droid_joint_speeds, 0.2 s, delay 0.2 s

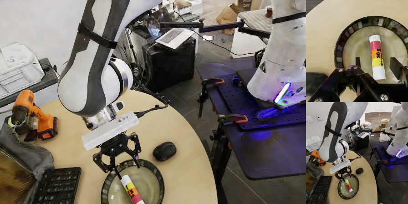R joints 10 42 2 -107 42 131 42, 542 224 113, -25 49 -84, 90 43 -1, 56. Camera 427 458 616, 2 -71 -70, -99 9 -12

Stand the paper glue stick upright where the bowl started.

[-0.04, 0.00, 0.04, -0.01, 0.01, 0.04, -0.01, 0.36]
